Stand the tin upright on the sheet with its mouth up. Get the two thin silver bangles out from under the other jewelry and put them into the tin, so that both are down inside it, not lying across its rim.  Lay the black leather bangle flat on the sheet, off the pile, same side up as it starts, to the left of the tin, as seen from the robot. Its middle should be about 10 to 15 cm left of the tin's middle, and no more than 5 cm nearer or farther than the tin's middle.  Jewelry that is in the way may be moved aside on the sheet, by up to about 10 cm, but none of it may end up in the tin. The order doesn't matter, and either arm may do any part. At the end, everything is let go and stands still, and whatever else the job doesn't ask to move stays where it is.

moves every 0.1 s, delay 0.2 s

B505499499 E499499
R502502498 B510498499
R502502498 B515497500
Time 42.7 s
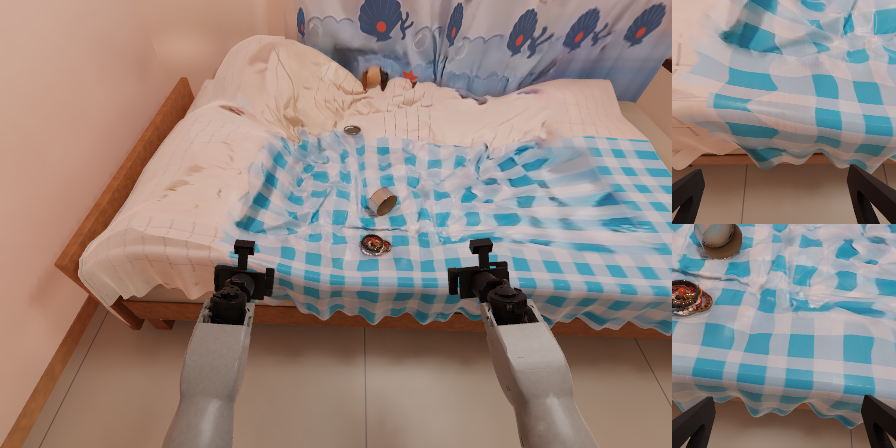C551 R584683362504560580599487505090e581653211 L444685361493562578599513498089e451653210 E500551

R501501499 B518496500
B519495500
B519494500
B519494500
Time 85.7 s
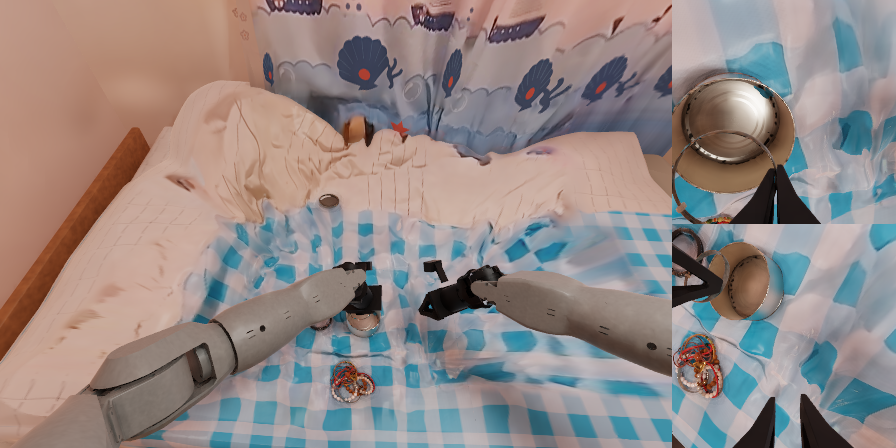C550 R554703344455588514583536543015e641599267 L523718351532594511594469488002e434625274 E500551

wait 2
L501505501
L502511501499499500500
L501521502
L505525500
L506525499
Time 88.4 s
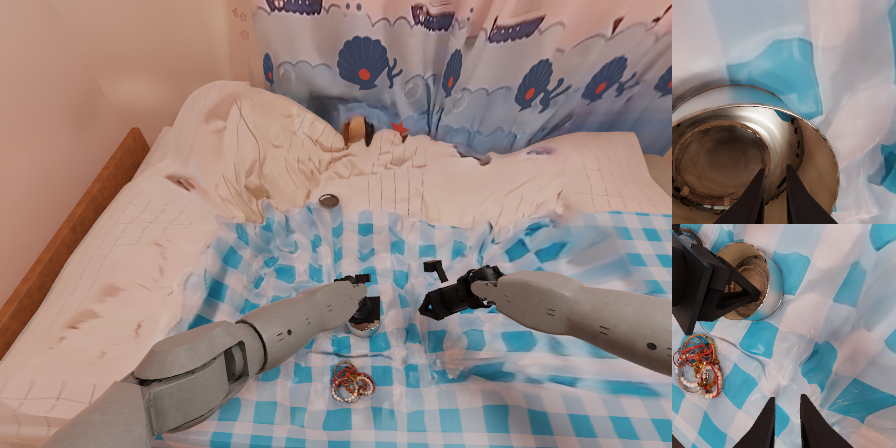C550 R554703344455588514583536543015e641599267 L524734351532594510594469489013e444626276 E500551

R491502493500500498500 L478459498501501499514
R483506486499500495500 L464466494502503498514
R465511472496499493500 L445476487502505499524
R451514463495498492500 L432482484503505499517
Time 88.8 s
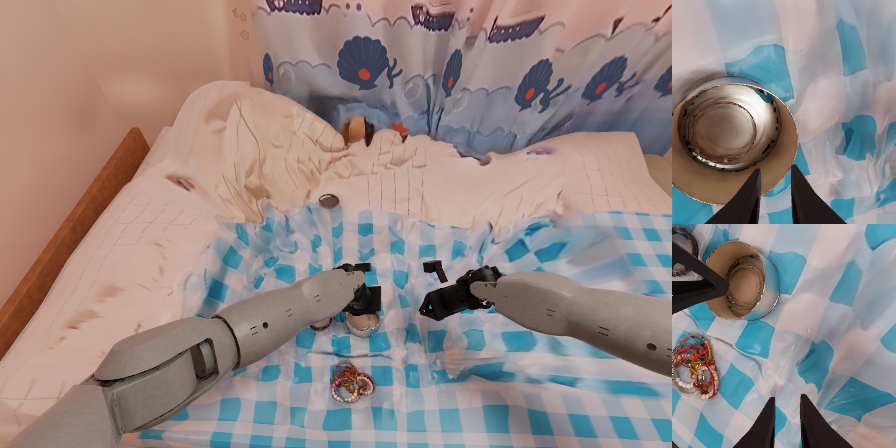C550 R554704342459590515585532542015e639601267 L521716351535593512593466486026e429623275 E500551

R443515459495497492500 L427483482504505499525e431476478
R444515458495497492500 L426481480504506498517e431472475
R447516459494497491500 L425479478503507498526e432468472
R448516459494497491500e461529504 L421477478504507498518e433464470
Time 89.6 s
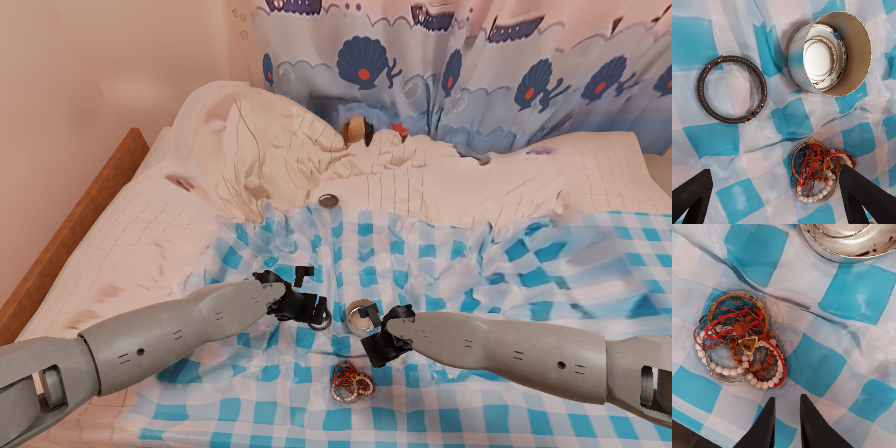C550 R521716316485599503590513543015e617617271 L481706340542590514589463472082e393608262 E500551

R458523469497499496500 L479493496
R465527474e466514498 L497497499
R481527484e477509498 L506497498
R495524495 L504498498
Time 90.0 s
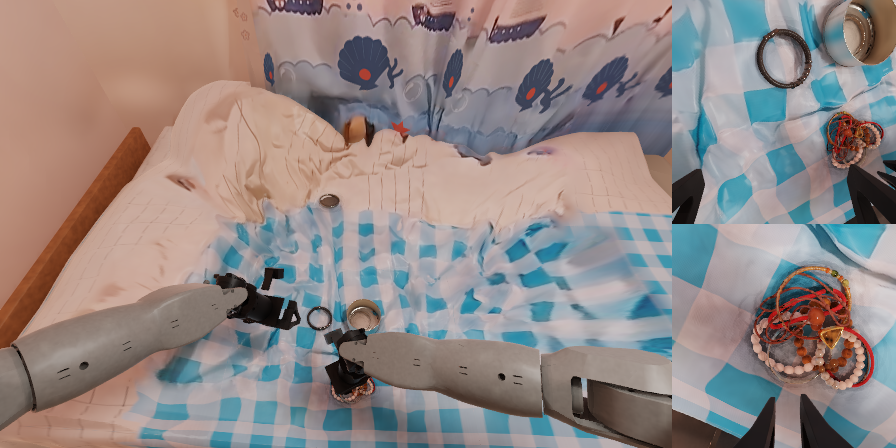C550 R503724303494600497590507544015e601626271 L465702337541590515588464469089e382601256 E500551

R501516503 L502498499
R501510502 Le499493506
R499503501 Le499493506
R497499500 L500496503
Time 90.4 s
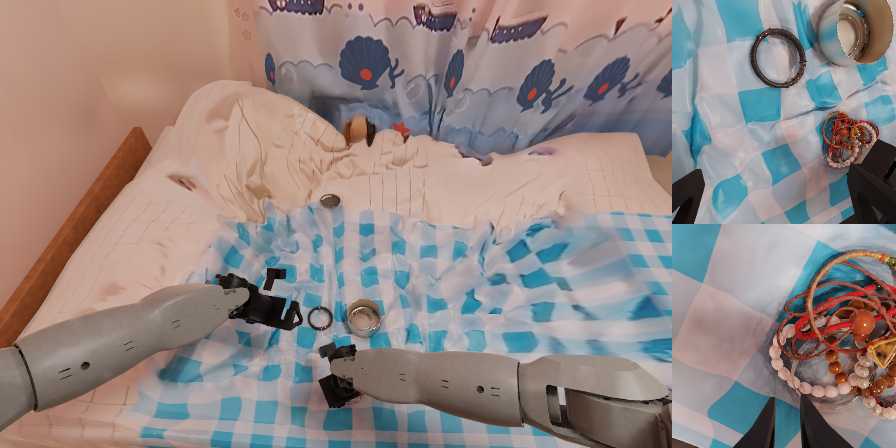C550 R502734299494600496590507543015e595629270 L467702336542590514588464469089e383601256 E500551

R498498500 L500496504
hold
L499502497
L499501498
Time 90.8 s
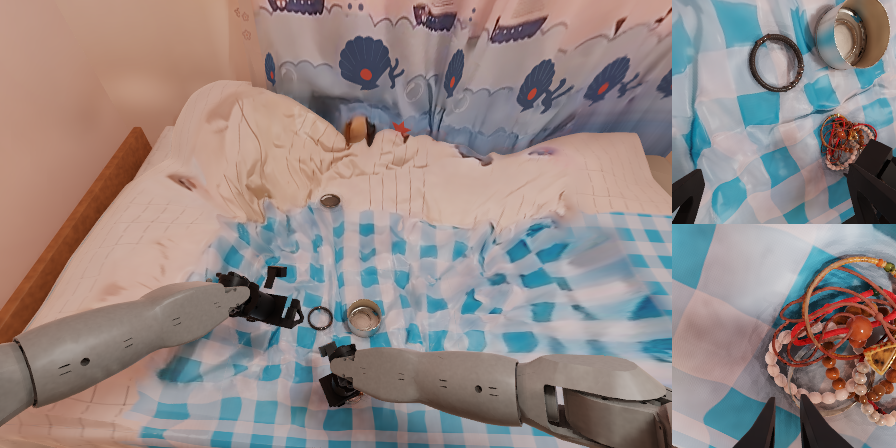C550 R502734300494600497590506543015e595629270 L467701337542589515588464468089e382600257 E500551

hold
L500498501
hold
hold
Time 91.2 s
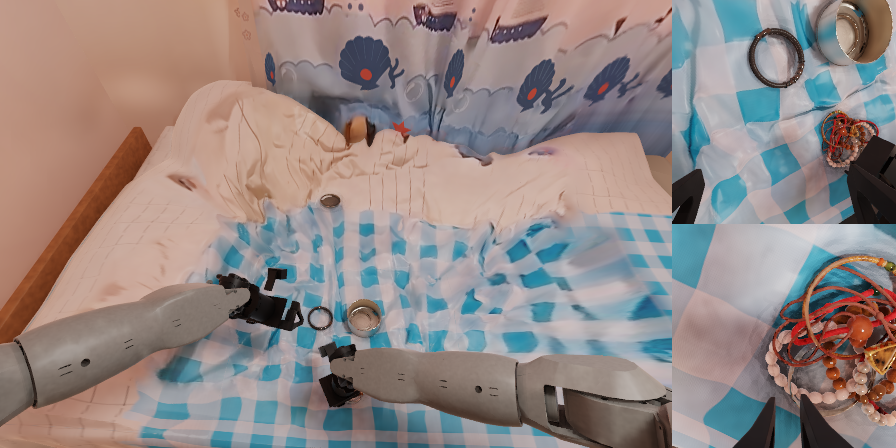C550 R502734300494600497590506543015e595629270 L467702337542590514588464468089e382600257 E500551

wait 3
R500502501500497500500
R499504501500494500500
R499507500500494500500
R499506504501496500500
R501505504e495504495
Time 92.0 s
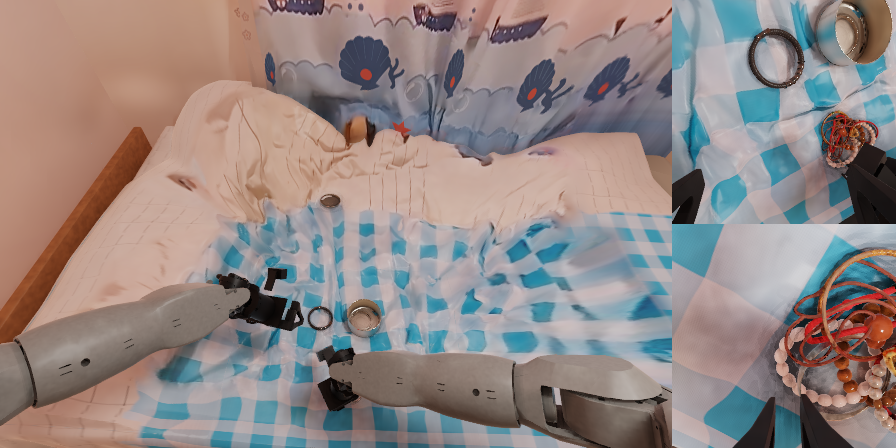C550 R501736298494600496588507548015e594630270 L467702337542589514588464468089e382599257 E500551

R501505502e496505492
R502504501
R501505494
R501503496
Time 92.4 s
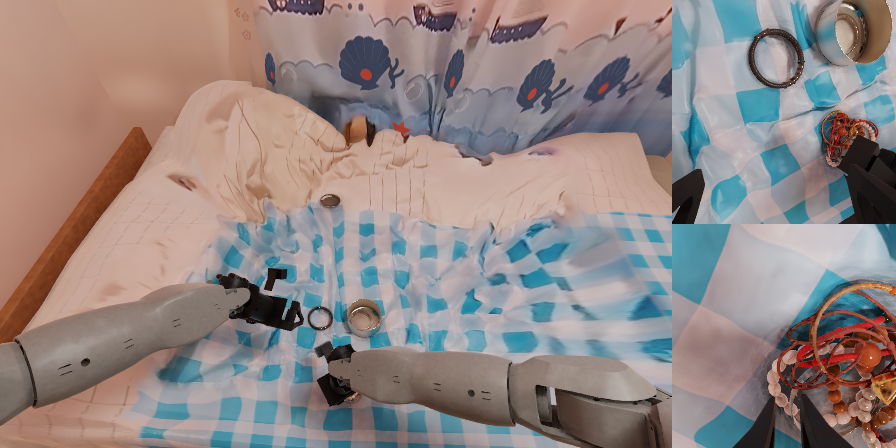C550 R500737302494600498586506550015e592630270 L467702337542589514588464468089e382599257 E500551

hold
R501500500499499500494
R501500499499500500494
R501500500500500499493
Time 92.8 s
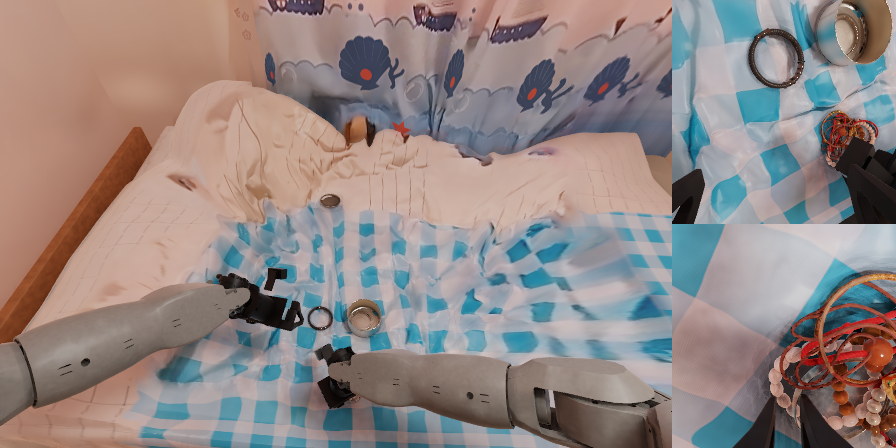C550 R500739300494600497586507550014e592631269 L467702337542589514588464468089e382599257 E500551

R501499500500500500495
hold
hold
hold
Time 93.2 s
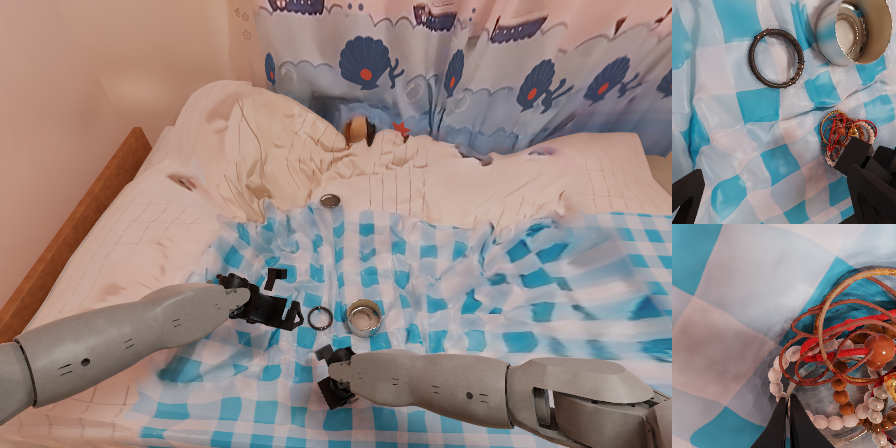C550 R500739300494600497586507550003e592631269 L467702337542589514588464468089e382599257 E500551

hold
R500499500500500500504
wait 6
R500496501495500502500
R500493501491500505500
R502489502484500508500
R505486505479500510500
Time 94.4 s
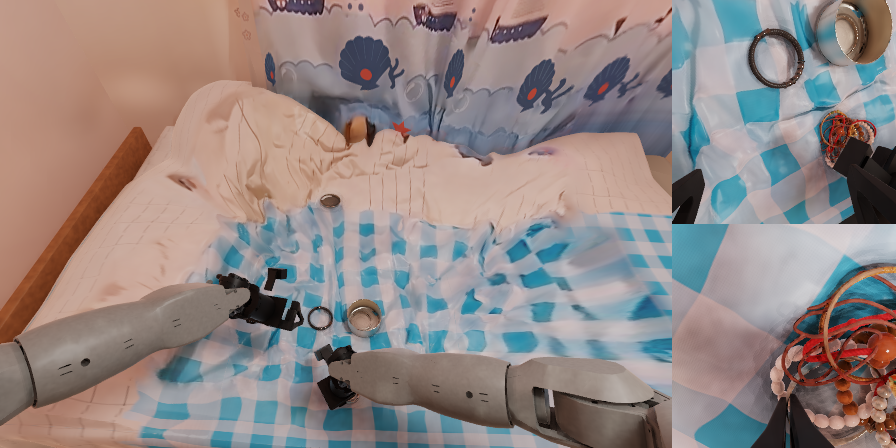C550 R499738299490599490585514550003e592630270 L467702337542589514588464468089e382599257 E500551

R508485512478501511500
R509485514479501510500
R504483507487501506500
R500479502493500503500e502475526
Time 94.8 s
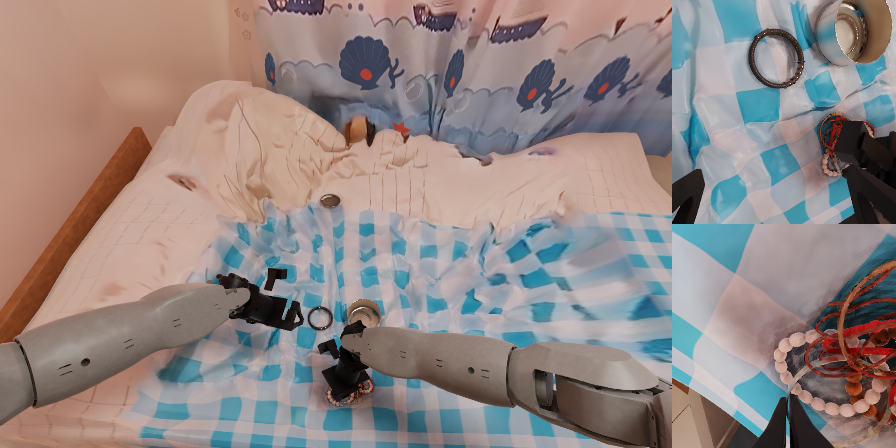C550 R500734298476590464582539543003e593627274 L467702337542589514588464468089e382599257 E500551

R490474500
R488476493
R491481488
R496486487e510505489
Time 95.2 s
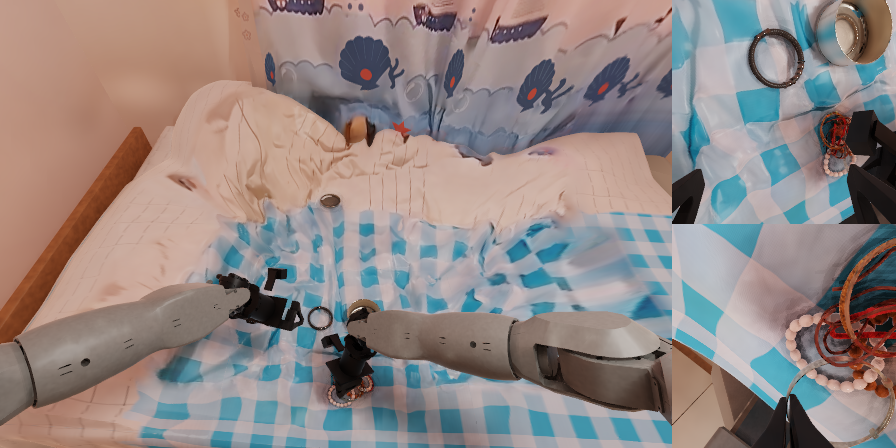C550 R497726298472586457580546539003e594620282 L467702337542589514588464468089e382599257 E500551

R499490493e508507488
R500494492
R502498492
R501498497
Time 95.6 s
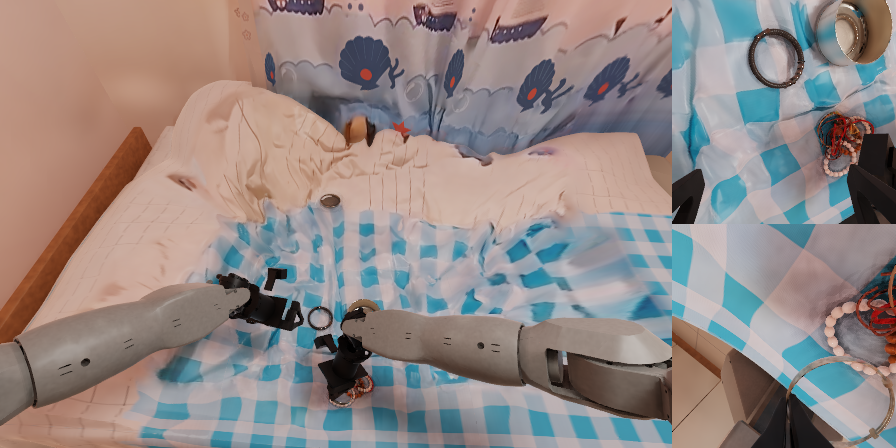C550 R496722295472586457580546539003e596621280 L467702337542589514588464468089e382599257 E500551

R501498500
R502499501
hold
R501499501
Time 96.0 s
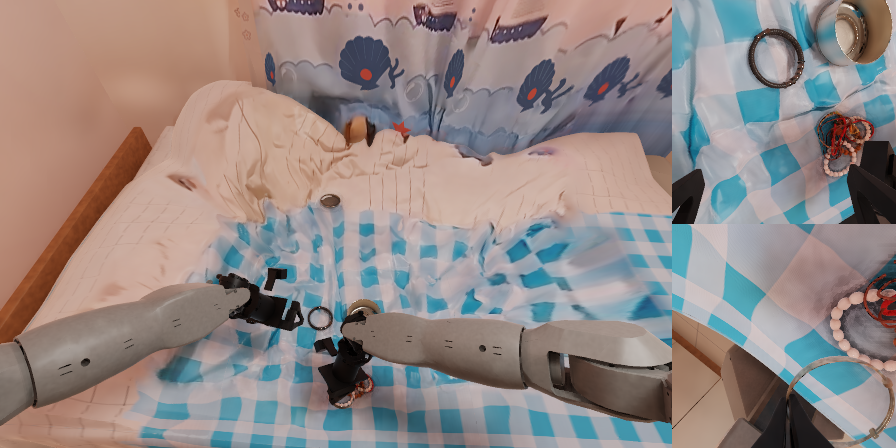C550 R496722293472586456580546539003e597621279 L467702337542589514588464468089e382599257 E500551

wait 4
R500498500
hold
hold
R503496510503502500500
R506493519506504500500
R511490535510508500500
R514487548513510500500
R517488557514510500500e515493499
R517491557512508500500e510494500
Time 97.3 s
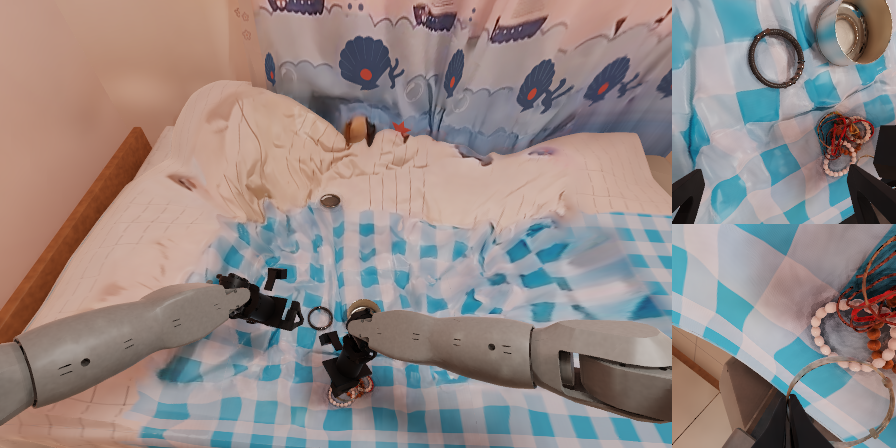C550 R498721300469589465583543537003e600620279 L467702337542589514588464468089e382599257 E500551

R516497553510507500500
R517501551509507499500
R515499553510507499500
R515498556510507500500
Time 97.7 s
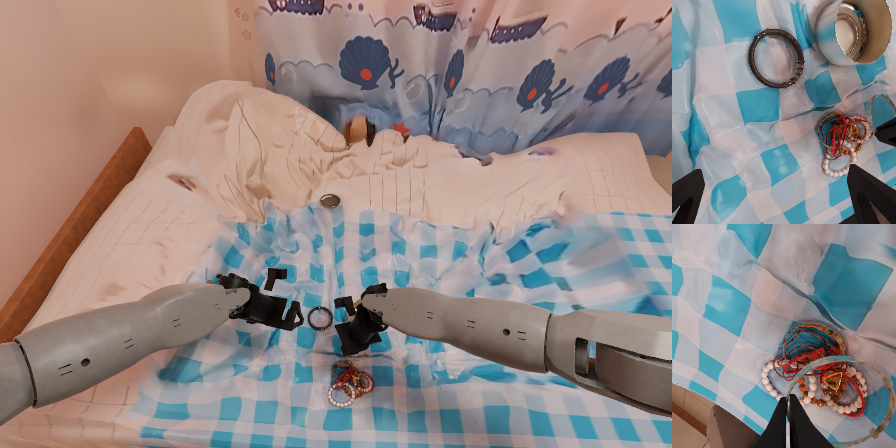C550 R505719324467593485587536534003e604617281 L467702337542589514588464468089e382599257 E500551

R512495555510507501500
R510496549509506500500
R505497531506504500500
R500496519503502501500
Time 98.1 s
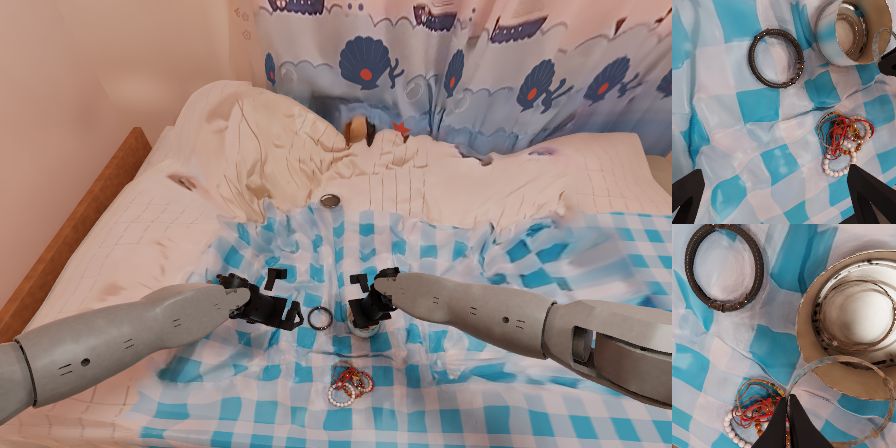C550 R513719345467594501591531529003e603615283 L467702337542589514588464468089e382599257 E500551

R497496508
R497497505
R498497503
R497497503
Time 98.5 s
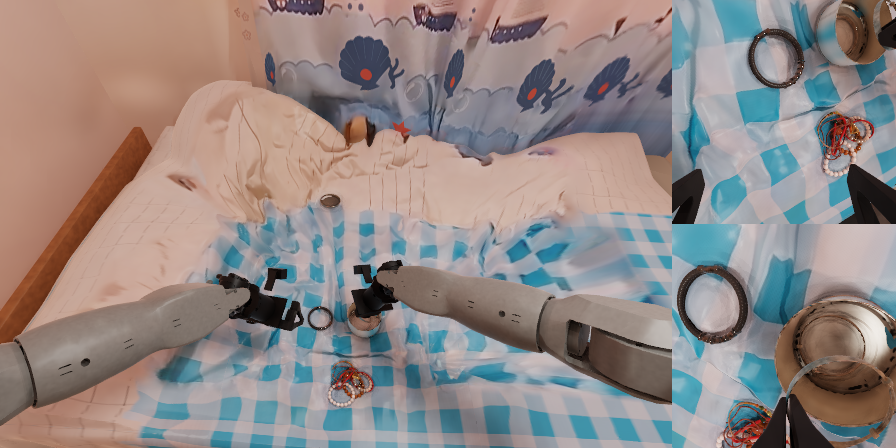C550 R513719349467594503591531528003e602615284 L467702337542589514588464468089e382599257 E500551

R497496502
R497496502
R497496502
R498497502
R499498501
hold
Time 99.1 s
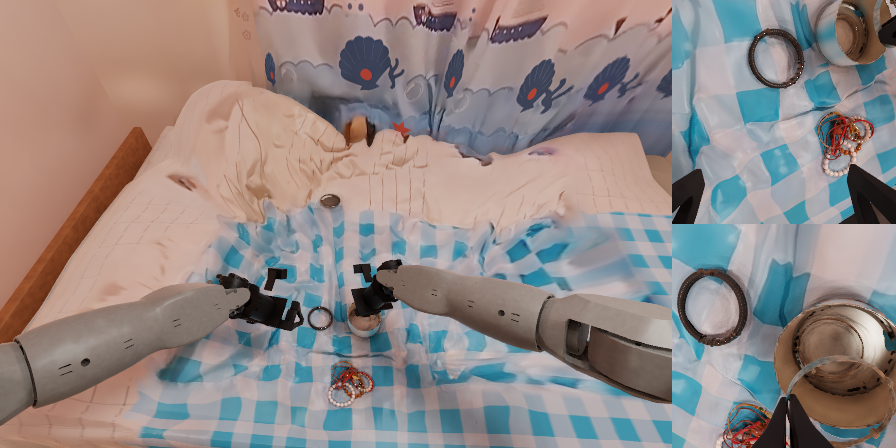C550 R513719349467594504591531528003e601615284 L467702337542589514588464468089e382599257 E500551

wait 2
R502504501
R503510502501500499500
R503518502
R502524499
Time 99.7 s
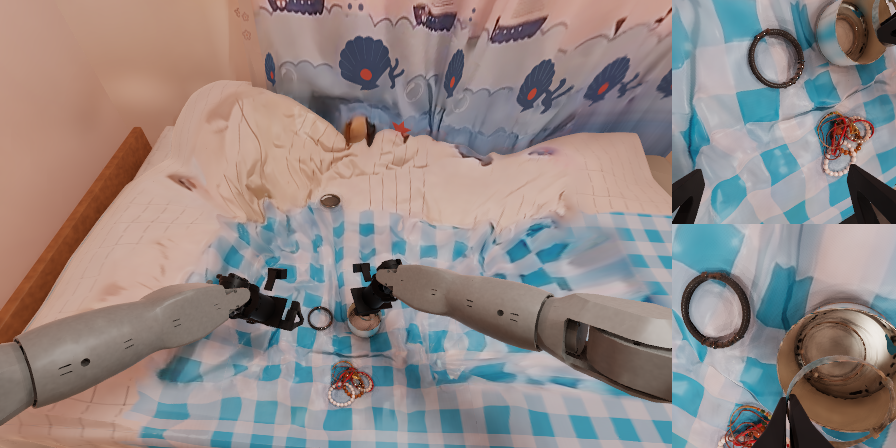C550 R513719350466594504591531529003e600615284 L467702337542589514588464468089e382599257 E500551

R500524499
R500524496
R499521495
R499519495e485511492
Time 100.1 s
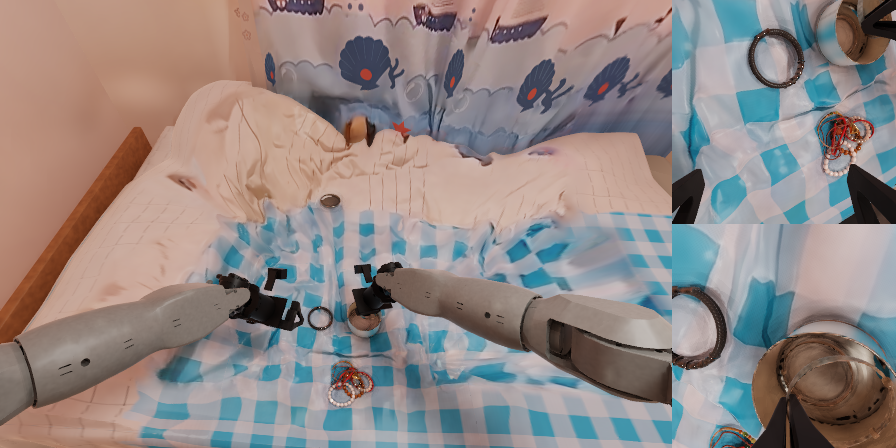C550 R514727353467594506591530529003e596617284 L467702337542589514588464468089e382599257 E500551

R500514496e489510492
R499511493
R500506493498500499514
R500502496499500499507
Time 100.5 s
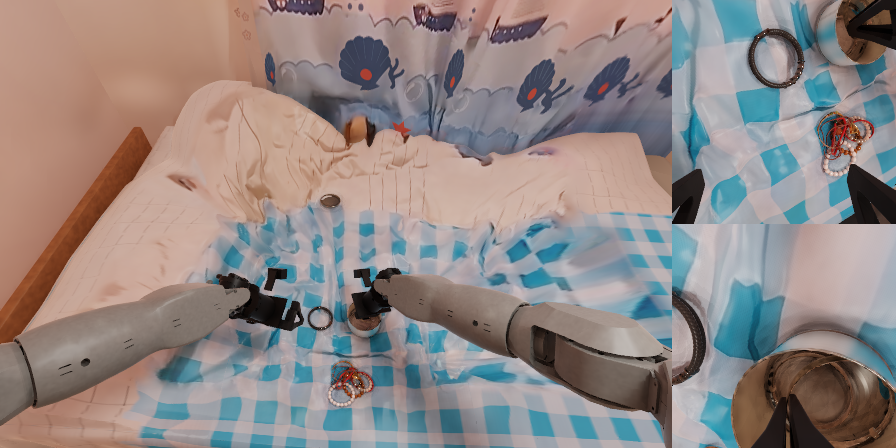C550 R514732353467594507591530529003e591620283 L467702337542589514588464468089e382599257 E500551

R499501497499499500508
R500501497
R501501497
R500500498
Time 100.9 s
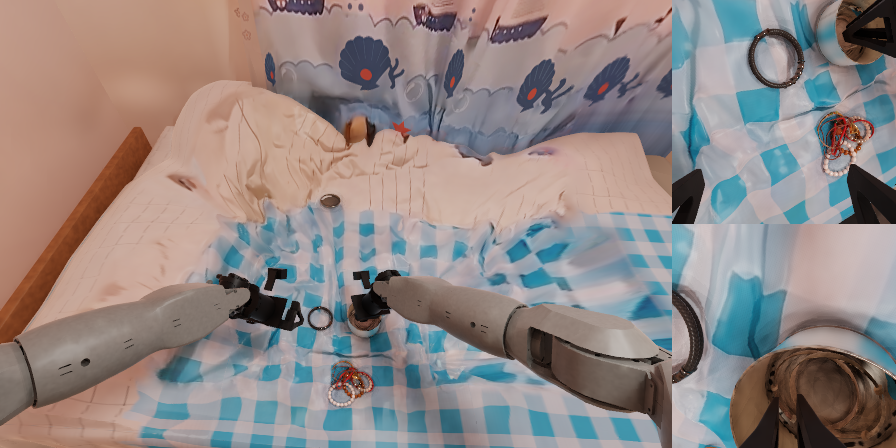C550 R514734352467594505591530529013e591620282 L467702337542589514588464468089e382599257 E500551

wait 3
R501490500
R501482500
R501469499
R508461502
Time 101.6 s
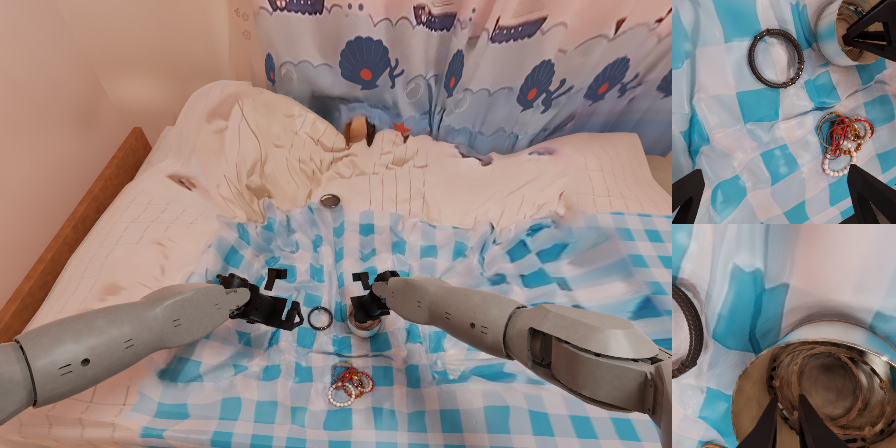C550 R513733351467594504591530530013e592620282 L467702337542589514588464468089e382599257 E500551

R518458502502500501512
R526462500503499502512
R542471493503499503529
R553476489503498503523
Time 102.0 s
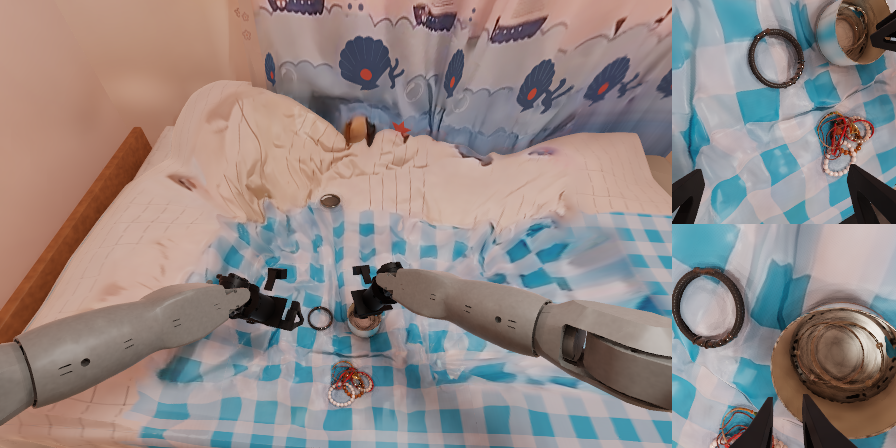C550 R514719349466594505590531531021e603616281 L467702337542589514588464468089e382599257 E500551

R558477487504497504534
R561477486505497503523e559472477
R555477488505497503529e552473477
R549477490504498504518e545475478
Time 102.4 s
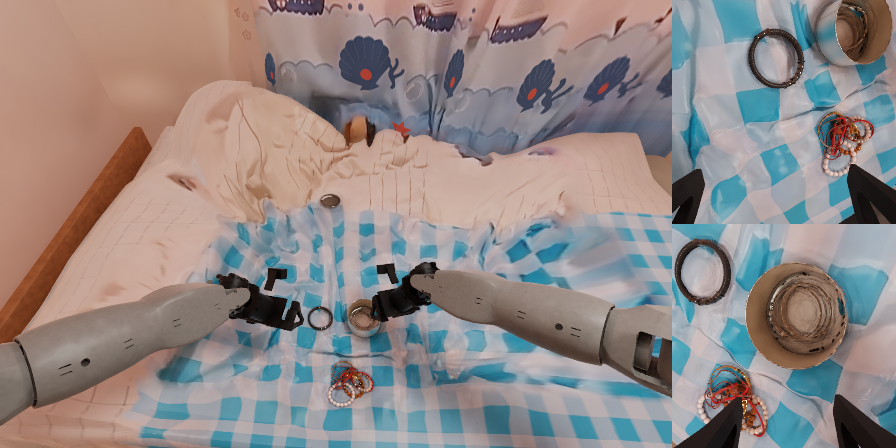C550 R530711344461592506587534536061e621610276 L467702337542589514588464468089e382599257 E500551

R536483494503499502515
R525490497502500501507
R509494499
R499495500
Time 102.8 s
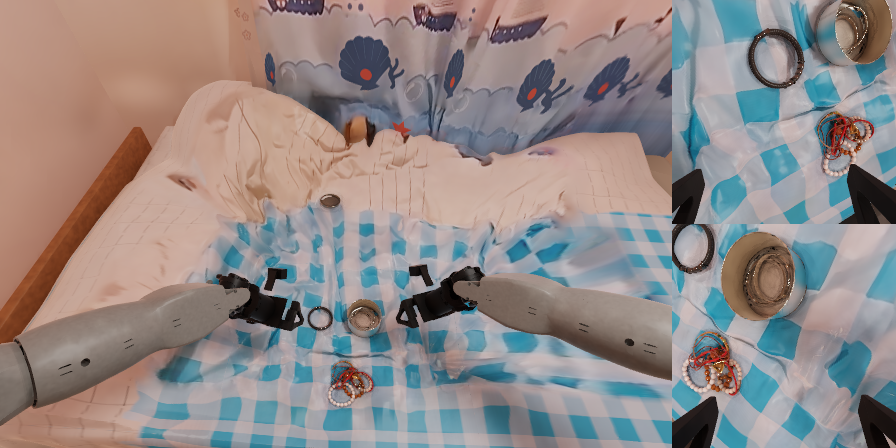C550 R549705341458590510585535540089e637602269 L467702337542589514588464468089e382599258 E500551

R499497501
R500497502
R500497502
R500497501
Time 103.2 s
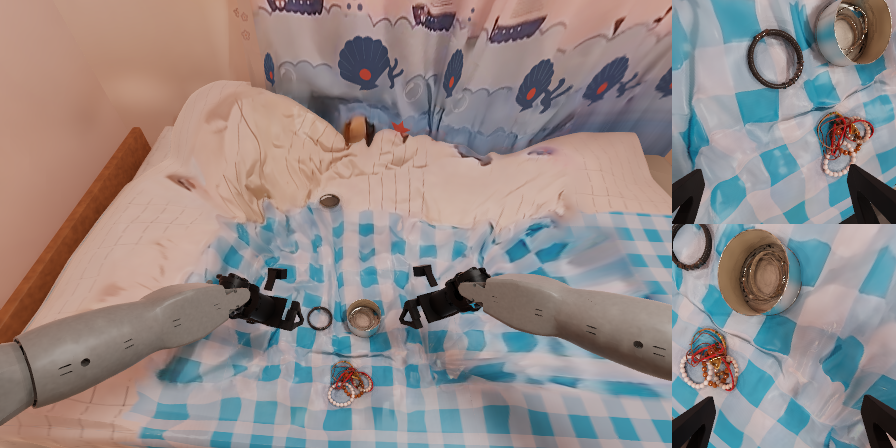C550 R548704340457590510584536540089e638601268 L467702337542589514588464468089e382599257 E500551

R500497501
R500498501
hold
hold
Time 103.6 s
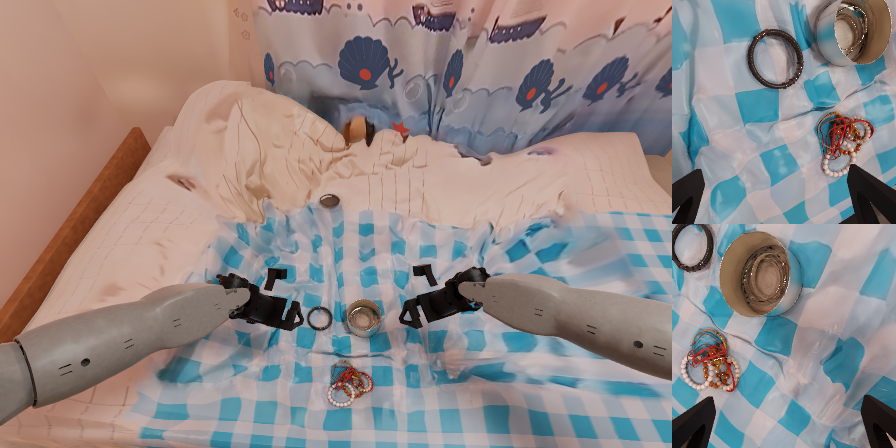C550 R548704340456589510584536540089e638601268 L467702337542589514588464468089e382599257 E500551

hold
hold
hold
hold
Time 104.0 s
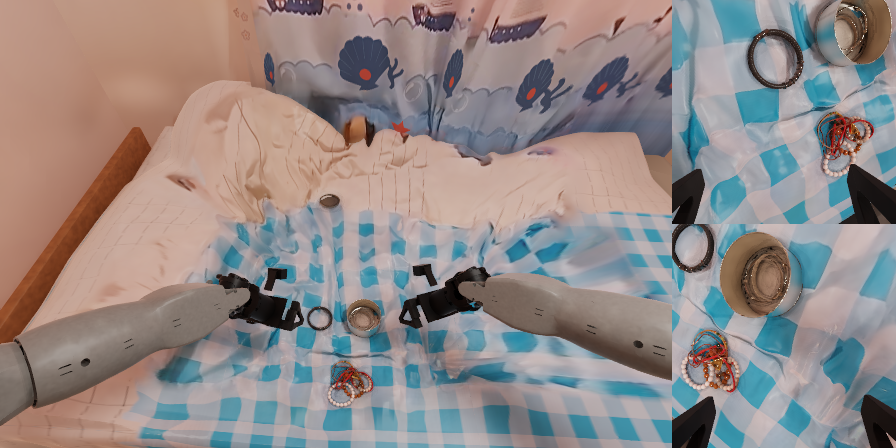C550 R548703340456589510584536541089e638601268 L467702337542589514588464468089e382599257 E500551

hold
hold
hold
hold
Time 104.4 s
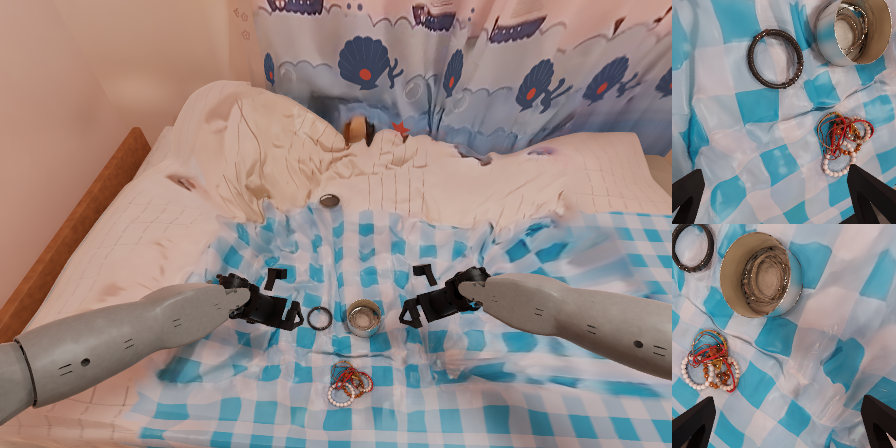C550 R548703340456589510584536541089e638601268 L467702337542589514588464468089e382599257 E500551

done
